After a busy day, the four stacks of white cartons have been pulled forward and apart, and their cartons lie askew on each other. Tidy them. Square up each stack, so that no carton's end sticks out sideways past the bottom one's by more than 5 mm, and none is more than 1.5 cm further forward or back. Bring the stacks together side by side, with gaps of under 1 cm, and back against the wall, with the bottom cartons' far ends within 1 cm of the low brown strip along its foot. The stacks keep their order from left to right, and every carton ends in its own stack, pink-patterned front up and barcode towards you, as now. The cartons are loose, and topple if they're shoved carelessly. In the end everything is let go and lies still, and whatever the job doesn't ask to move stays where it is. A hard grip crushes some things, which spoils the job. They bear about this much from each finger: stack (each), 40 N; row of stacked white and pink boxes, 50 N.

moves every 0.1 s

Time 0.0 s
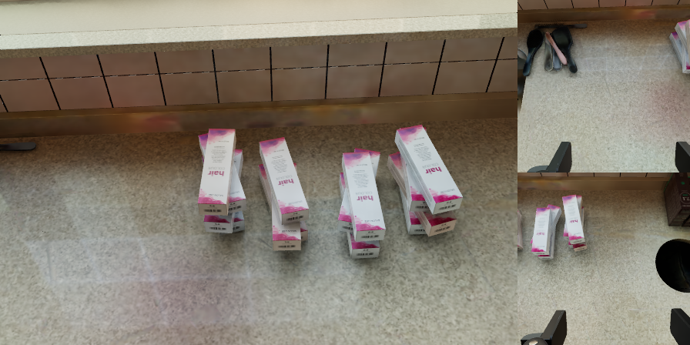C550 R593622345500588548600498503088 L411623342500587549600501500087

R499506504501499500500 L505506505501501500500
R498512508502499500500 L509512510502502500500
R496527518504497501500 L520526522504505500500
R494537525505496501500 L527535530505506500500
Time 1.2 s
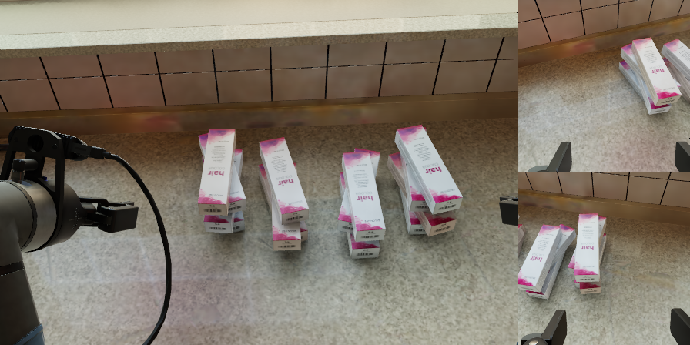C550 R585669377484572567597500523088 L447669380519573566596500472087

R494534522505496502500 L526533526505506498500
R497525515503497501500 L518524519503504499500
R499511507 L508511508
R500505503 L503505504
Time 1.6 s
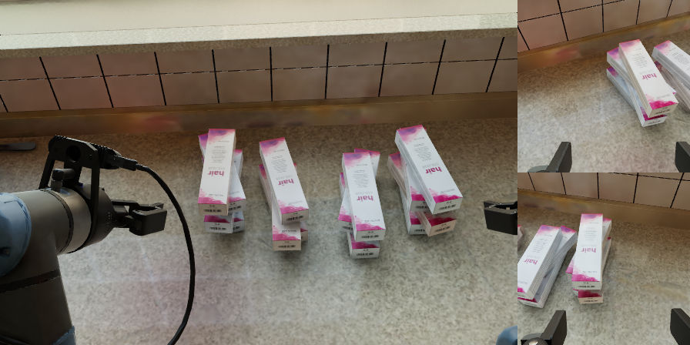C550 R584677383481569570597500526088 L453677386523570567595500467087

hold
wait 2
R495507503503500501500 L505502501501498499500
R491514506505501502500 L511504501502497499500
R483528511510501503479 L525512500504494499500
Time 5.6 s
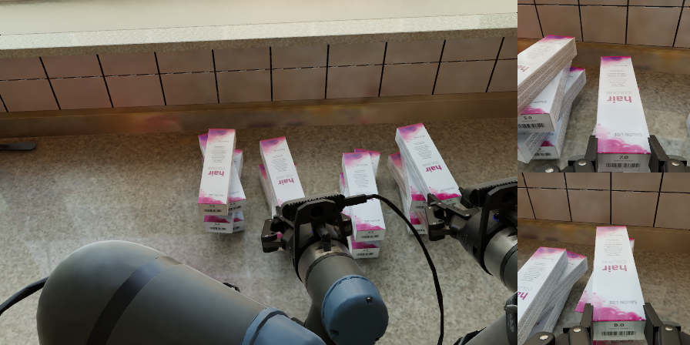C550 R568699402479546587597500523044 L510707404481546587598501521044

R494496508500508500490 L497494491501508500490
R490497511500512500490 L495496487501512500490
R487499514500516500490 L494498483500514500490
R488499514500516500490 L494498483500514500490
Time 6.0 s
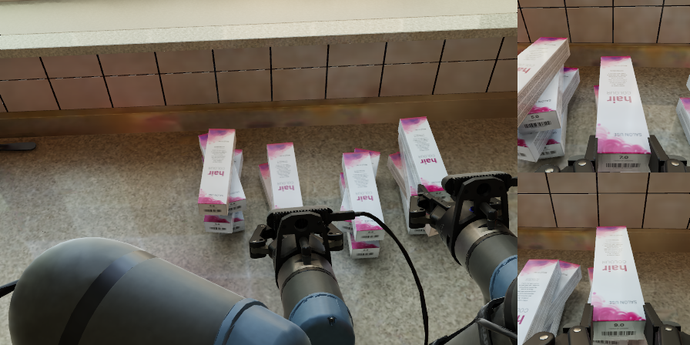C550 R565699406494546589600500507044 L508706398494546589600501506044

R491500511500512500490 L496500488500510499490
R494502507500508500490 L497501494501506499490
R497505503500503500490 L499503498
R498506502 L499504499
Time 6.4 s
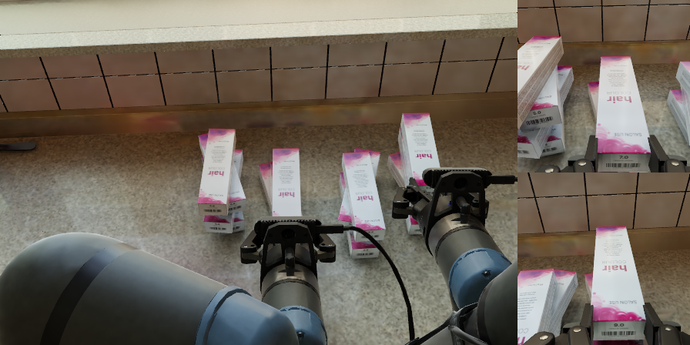C550 R563699409502546589600500497044 L507706396501545589600500499043

R500505500 L499505500500500501514
R500502500 L500502500500500501512
R500501500500500499514 L500500500500500500512
R500501500500500499513
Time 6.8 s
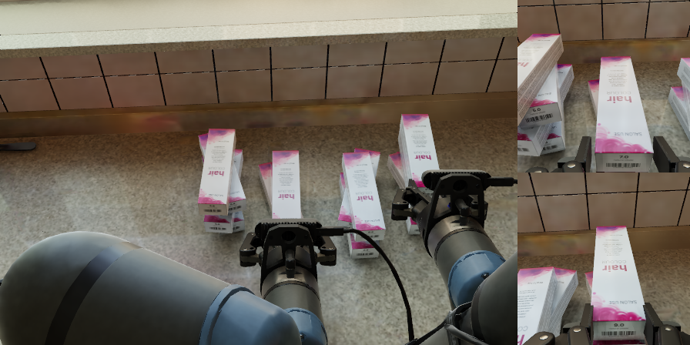C550 R562700409502546589600500498049 L507708396501545589600501499056

R501501500500500499513
hold
hold
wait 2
R500505500 L500505500499500500500
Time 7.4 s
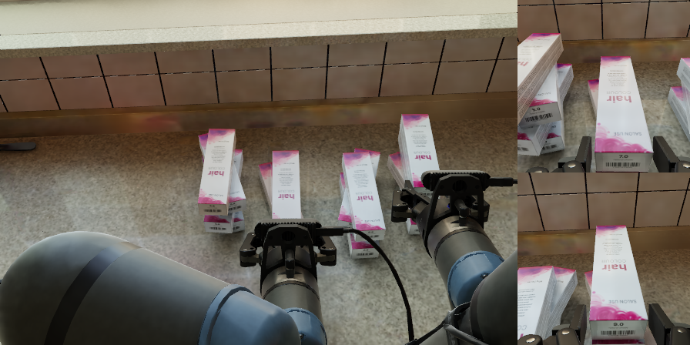C550 R563701409502546589600500498057 L507708396501545589600500499056

R500510499 L499510499498499500500
R500517499 L499519498496499500500
R500521498 L500523497495498500500
R500517499 L501519497496499500500
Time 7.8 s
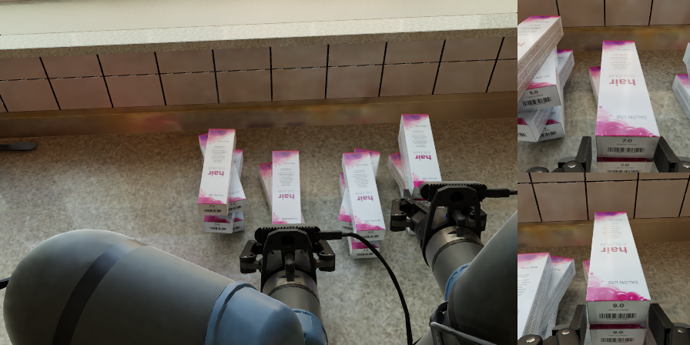C550 R563707408502546589600500498057 L507713395500549587600500500056

R499510499 L501512498
R499503500500500501482 L500506499499500500482
R499501500500500501482 L501504499500500500482
R500500500500500500484 L501502500500500500484
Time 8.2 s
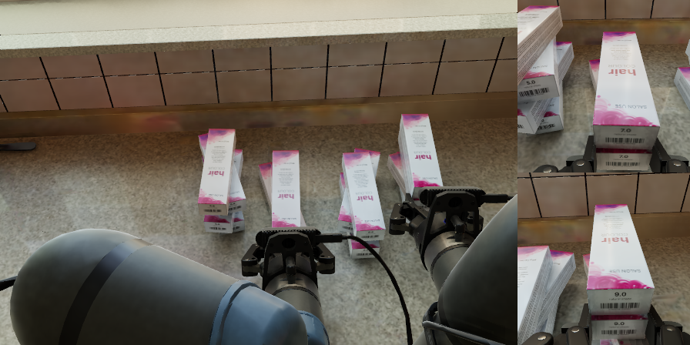C550 R563708408502546589600500498045 L507715395499550587600500501046

R500500500500500500493 L500501500500500501492
R500498500500500500493 L500499500499500501492
R500496500500500500493 L500497500499500500492
R501494499500498500490 L501495502500499500490
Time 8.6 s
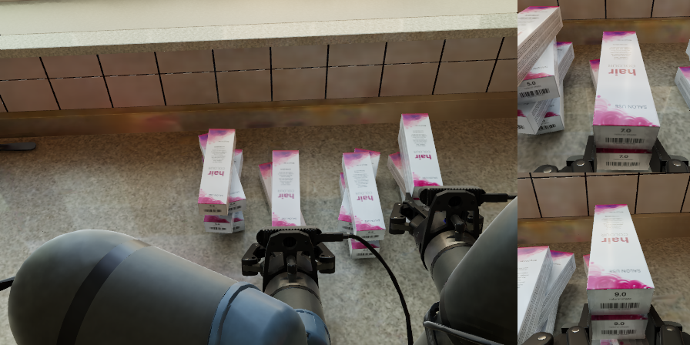C550 R563708408502546589600500498045 L507715395499551586600501501045

R502493499500497500490 L502494504501497500490
R505495496500492500490 L503496510501493500490
R508496493500488500490 L504498515500489500490
R511498491500484500490 L505500518500486500490
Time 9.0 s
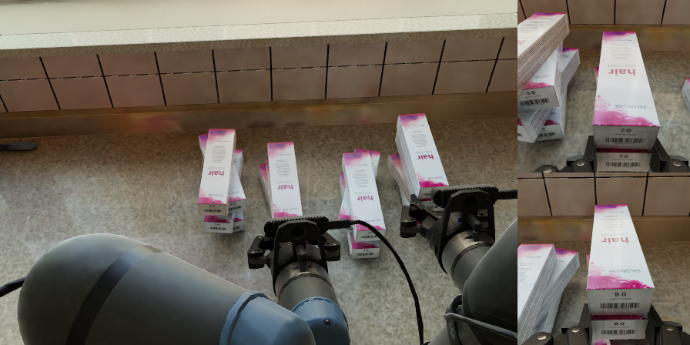C550 R565707406492546588600500509045 L508713399490550586599501511045

R511498490500483500490 L505501518500486500490
R510498492501485500490 L505503514500489500490
R509499492501487500490 L503504511500492500490
R505502496500492500490 L502506505500496500490
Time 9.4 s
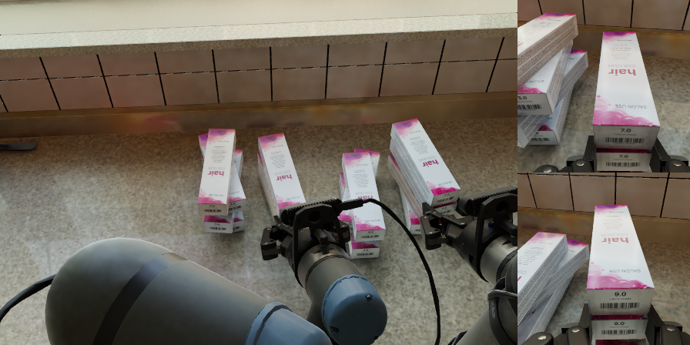C550 R568707403476546586596500527045 L509714404479550584597501524045

R503505498500496500490 L501507502
R500505500 L501506499
R501504500 L501503500
R500501500500500500514 L501502500500500500514
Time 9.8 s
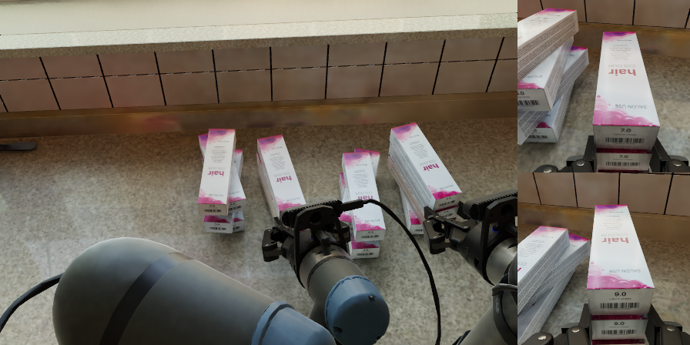C550 R568708403474546585596500529045 L509715404478550584597501525045

R500501500500500500511 L501502500500500500510
R500500500500500500511 L502501495500500500510
L503499491
L500496484500501500500
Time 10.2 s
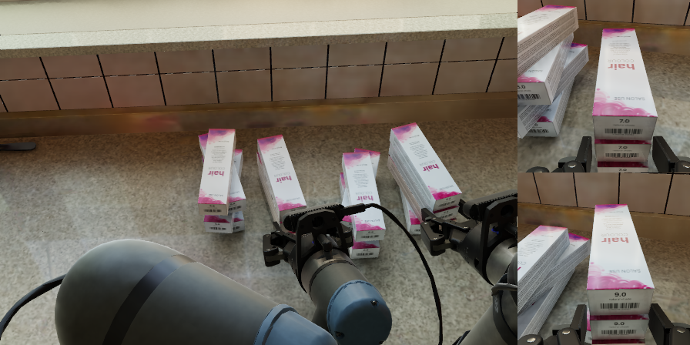C550 R568708403474546585596500529056 L510715402478550584597501525055

L497490480500502500500
L482484481501506500500
L471480485502509500500
L455476490502512500510
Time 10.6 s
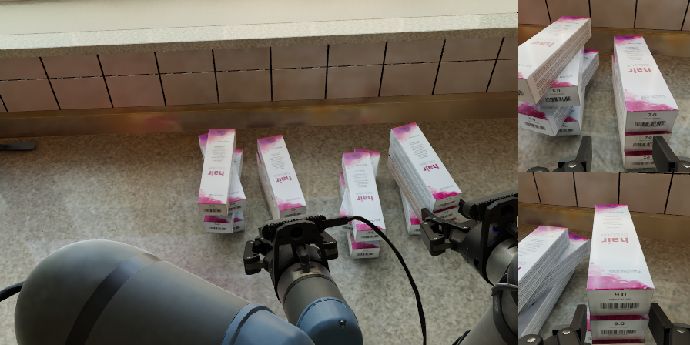C550 R568708403474546585596500529056 L502710396485549586599501517056

L451474491502514500510
L448473493502514500509
L450474493503513500500
L459478495502510500500
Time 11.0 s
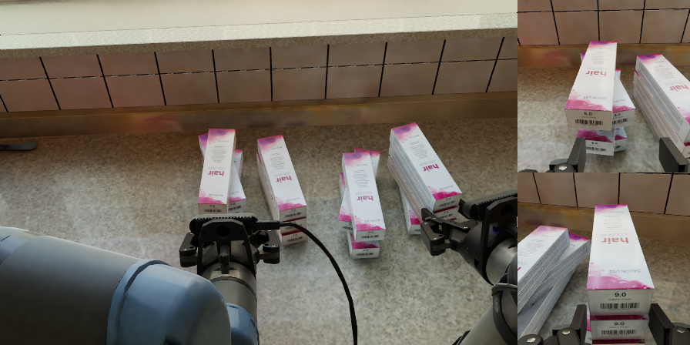C550 R568708403474546585596500529056 L486702393499547588600500501065

L468482495502509500500
L484490498501505500500
L492495499
hold
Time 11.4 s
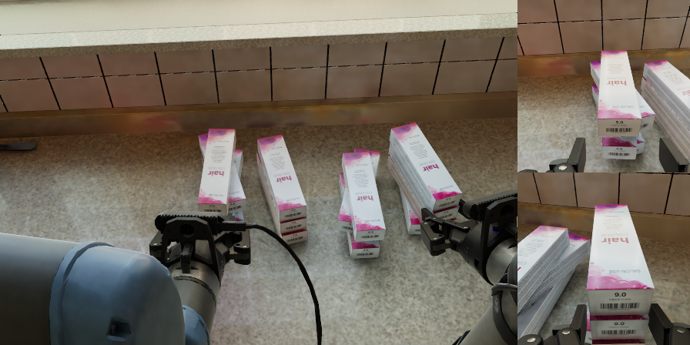C550 R568708403474546585596500529056 L478697392505546589600500494065

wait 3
R500505499499500500500 L500502504
R500510498498500499500 L500505509
R501518497497500499500 L501508517500500500490
R501521496496500499500 L502510522500500500490
R501517497497500499500 L502507523500500500491
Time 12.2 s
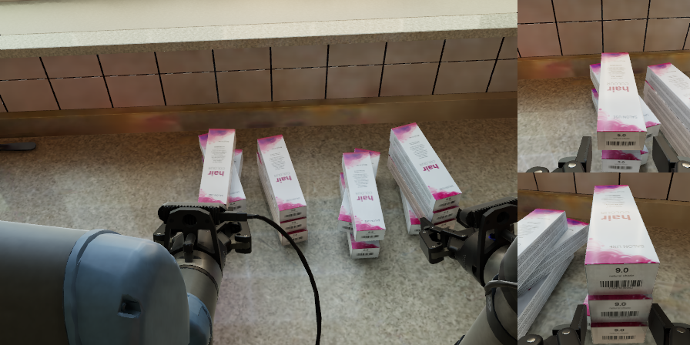C550 R569714402474549583596500529056 L478699398505545589600500494055

R500509499 L501505522
R500503500499500500482 L500502514
R500501500499500500482 L500502508
R500500500499500500484 L501501502500500500482
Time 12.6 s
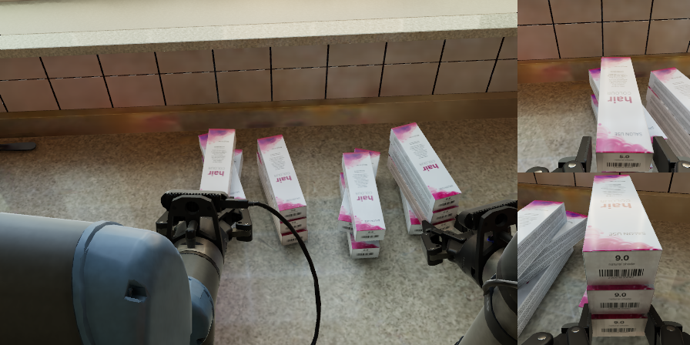C550 R569716402474551582596501529046 L478700403505545589600500494055

R500499500500500500493 L501501502500500500482
R500497500500500500493 L500502500500500500484
R500495500500500500493 L500501500499500500493
R499494501500501500490 L500499500499500500494
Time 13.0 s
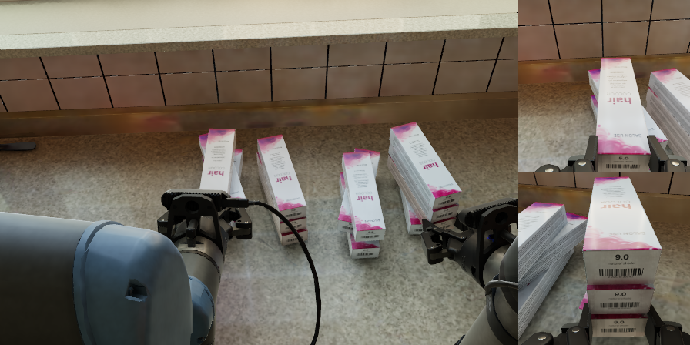C550 R569715402475551582596501529045 L478700403505546589600500494044

R498494502500503500490 L500497500499500500494
R495496506500508500490 L501495501501499500490
R493498509500513500490 L502494503501497500490
R491500511500516500490 L506495507501492500490
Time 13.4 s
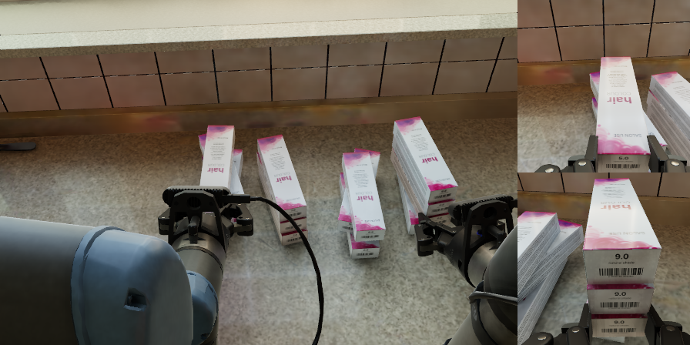C550 R567714404484551585598500518045 L479698404503545589600500497043

R491500512500516500490 L508499509500488500490
R492500510500513500490 L511499512500484500490
R493499508500511500490 L510501512500483500490
R496501504500506500490 L510500512500484500490
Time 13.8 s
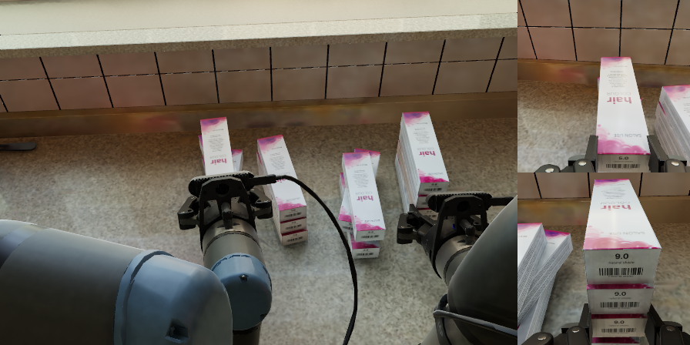C550 R564714407498551586600500502045 L482698408485545588599501516043

R498503502 L509502510500486500490
R500505500 L506504506500492500490
R500505500 L504506503500496500490
R500504500500500500514 L501507500
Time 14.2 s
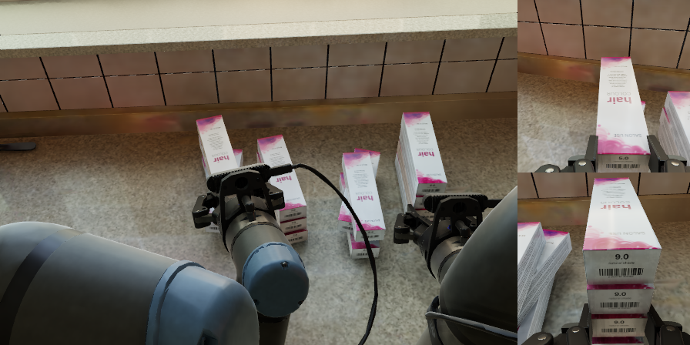C550 R564715408499550586600501501045 L484699410477545586597501526043

R500503500500500500511 L500505500
R500502500500500500511 L500504500500500500514
L500502500500500500512
L500502500500500500512
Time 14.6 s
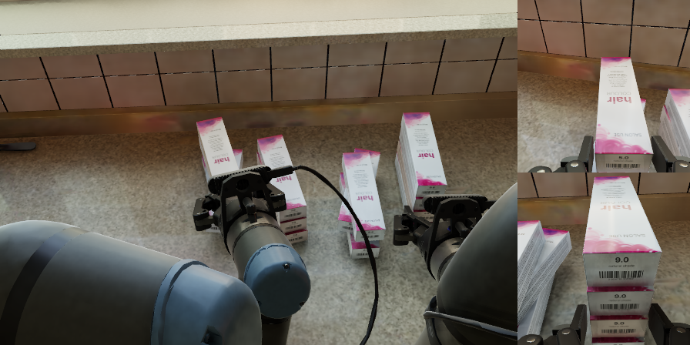C550 R564715408499550586600501501056 L484700410476545586597501526054

hold
hold
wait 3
R500505499498500499500 L500505500
R500510498497500499500 L500510499
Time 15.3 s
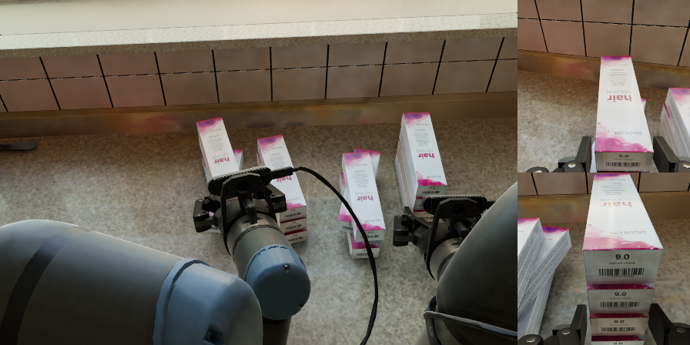C550 R564717407499551586600500501056 L484701410476545586597501526056

R500516497495500500500 L500517499
R500519496495500500500 L501521499
R500515497496500500500 L501517499
R500509498 L501510499
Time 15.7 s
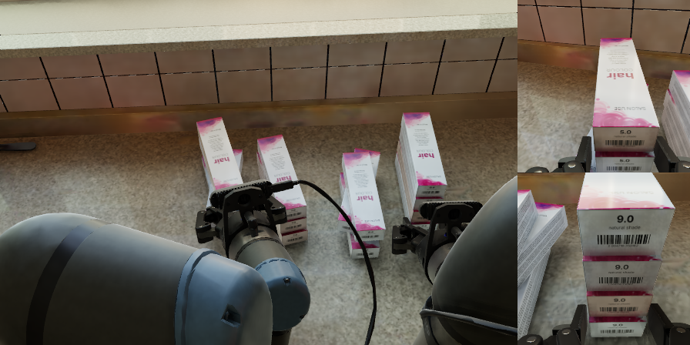C550 R564722406500556583600500501056 L484708410476546586597501526056

R499503499499499501482 L500503499500500500482
R500501500500499500482 L500502500500500500482
R500500500500500500484 L500500500500500500484
R500499500500500500493 L500500500500500500492
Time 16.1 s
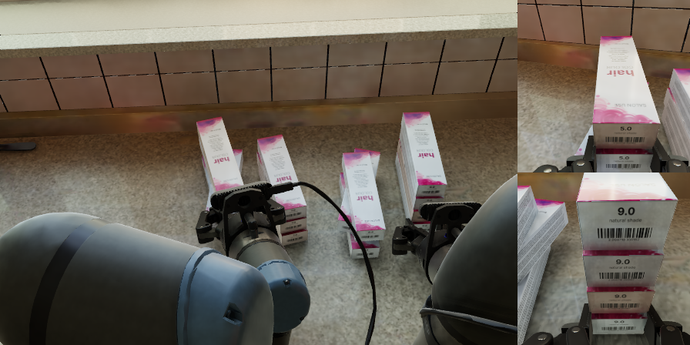C550 R564723406499556583600500501045 L484708410476545586597501526045

R499497500500500500493 L500498500500500500492
R500496500500500500493 L500496500500500500492
R500494500 L500494499500501500490
R500494500 L499492499500503500490
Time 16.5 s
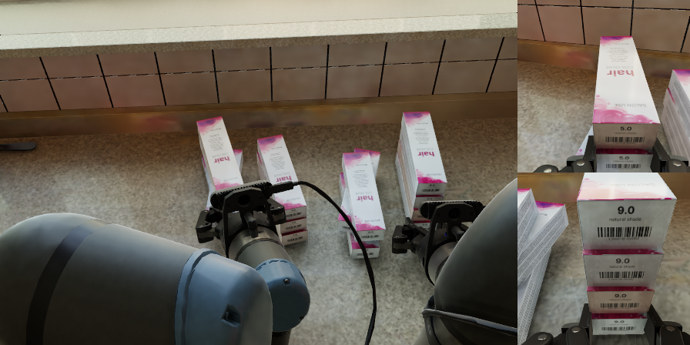C550 R564722406499557582600500501045 L484707410477546586597501525045

R500495500 L497494498500508500490
R500497500 L494496497500512500490
L493497495500516500490
L492497494501518500490
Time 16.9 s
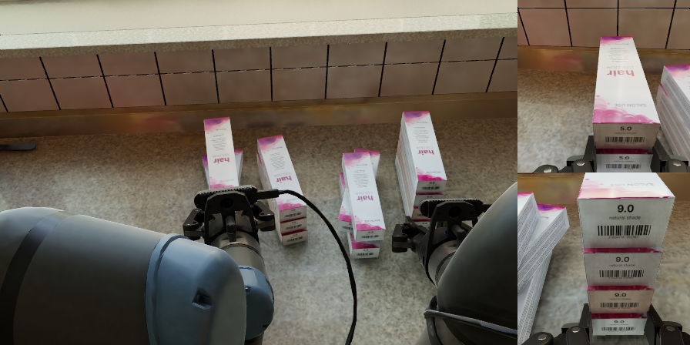C550 R564721406499557582600500501045 L482707408491546588600501510045

L492497494501518500490
L492498494501516500490
L495498496500512500490
L496499497500509499490
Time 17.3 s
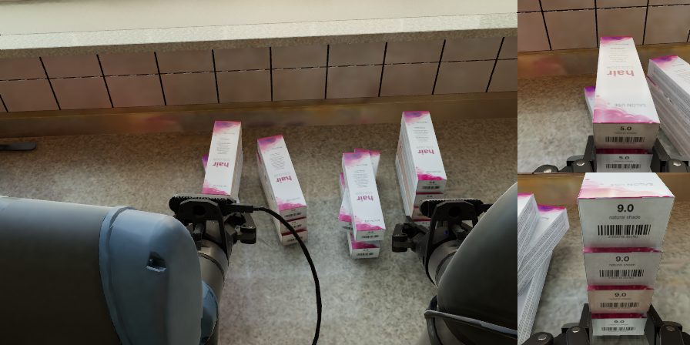C550 R564721406499556583600500501045 L480707406508546588600501491045

L498501499500504500490
L499504500
L500503500
L500502500
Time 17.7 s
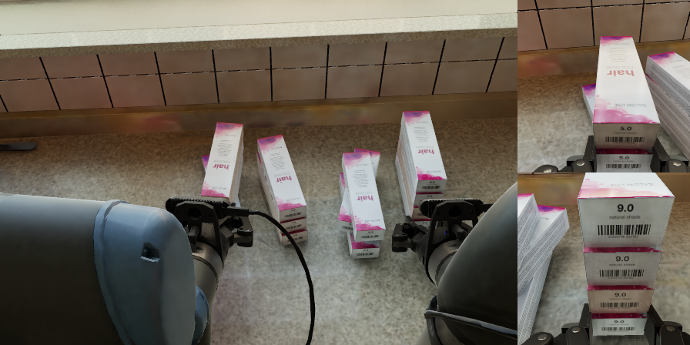C550 R564721406499556583600500501045 L480708406510546588599501488045

L500500500500500500514
L500500500500500500510
L500500500500500500510
hold
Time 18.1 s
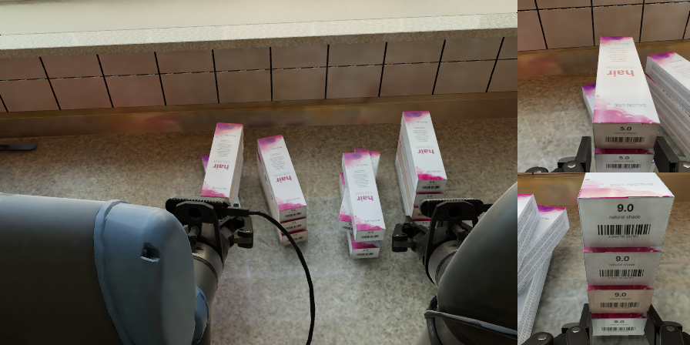C550 R564721406499556583600500501045 L480708406510546588599501488056

hold
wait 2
R500501504 L500505499
R500501508 L500511498498500500500
R500501518 L500517497497499500500
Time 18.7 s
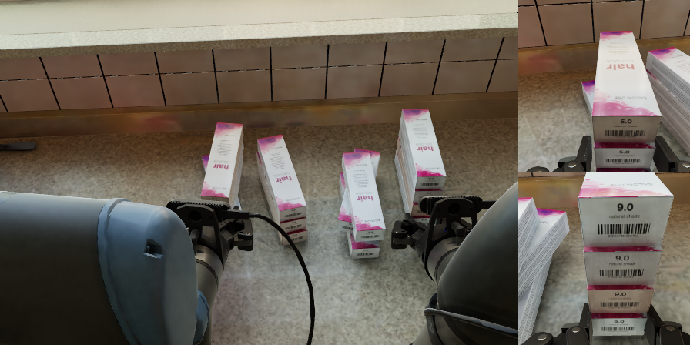C550 R564721408499556583600500501045 L480710406510547588599501489055

R500502523 L499520496495499500500
R500502530500499500490 L499516496497499500500
R500502532 L500509498
R501502534499498500490 L500503499499499500482
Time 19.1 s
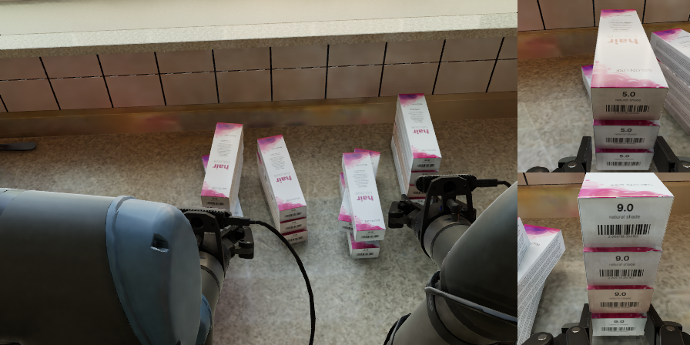C550 R564721419498556583600500502045 L479715405509550586599500490054

R500502534 L500501500499499500482
R500503529 L500500500500500500484
R500503525 L500498501501500500492
R501505515 L500496500501500500492
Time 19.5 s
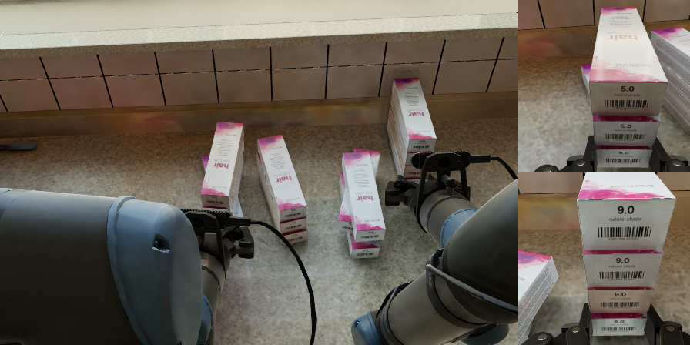C550 R564721428498556583600500503045 L479715404509550586599500490045

R501506510 L500496500500500500492
R500507503 L501494501500499500490
R500506501 L502493502500497500490
R500505500500499500514 L503494506500491500490
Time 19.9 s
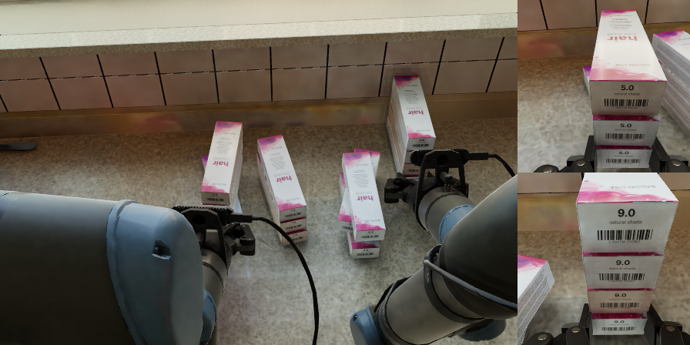C550 R564722431497556583600500503045 L480714405506551586600501493045

R500504500500499500511 L505496508500488500490
R501502492500499500512 L506498510501484500490
R501501483 L506500510500483500490
R501497465 L506501510500484500490
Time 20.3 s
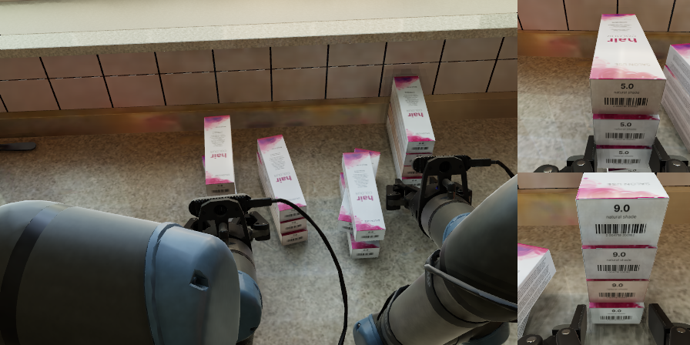C550 R564723427497556583600500504057 L482713408489550586599501512045

R501492453 L506501509500486500490
R501484436 L504501505500491500490
R501478429 L502500503500494500490
R496473432 L500503500
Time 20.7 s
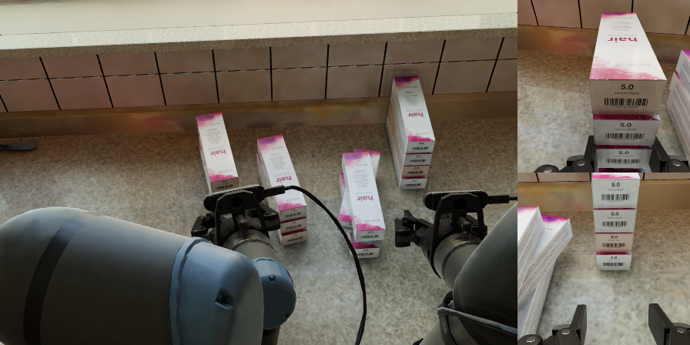C550 R564716404497556583600500504057 L483713410479550584597501524045

R492471440 L500504501
R480473451503500500510 L500506500
R471475457504500500510 L500505500
R462483471506499500508 L500504500500500500514
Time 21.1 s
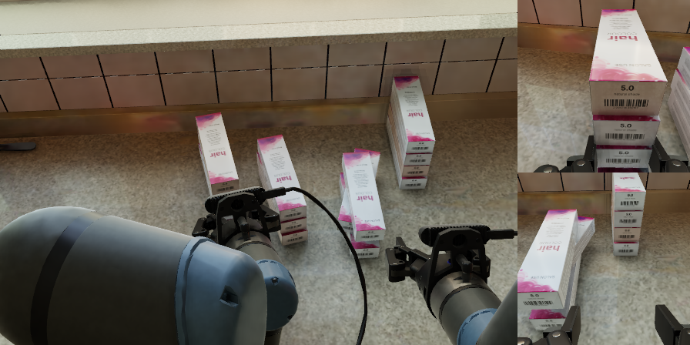C550 R556707386497553585600500504067 L483715410479550584597501524045

R459488482506499500500 L500502500500500500510
R461497493506499500500 L502500494500500500510
R464500498505499500500 L504499487
R475501501 L502495475500502500500
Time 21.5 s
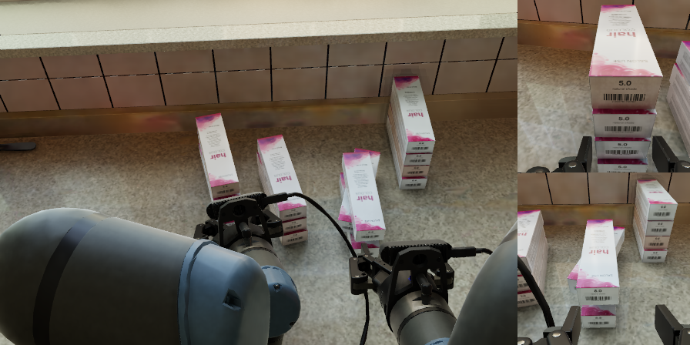C550 R543704383495547588600500505067 L483715407479550584597501524055

R483501501 L500492468500503500500
R493501500 L487486462499508499500
R497501500 L476483461498512499500
L461479465497516499510
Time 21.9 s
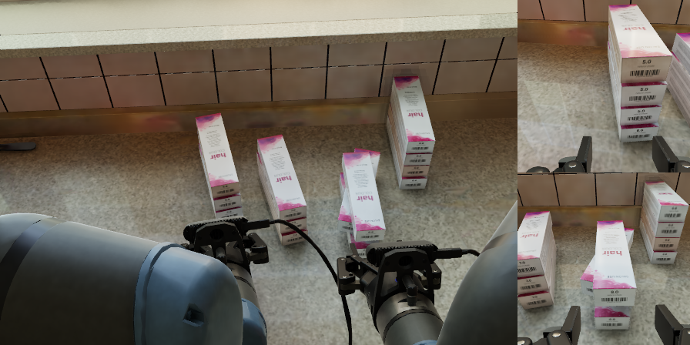C550 R540704383495546589600500505067 L479712395487552584599500515055

L457478469497518500510
L455478474497517500509
L458480475498517500500
L469485481498512500500
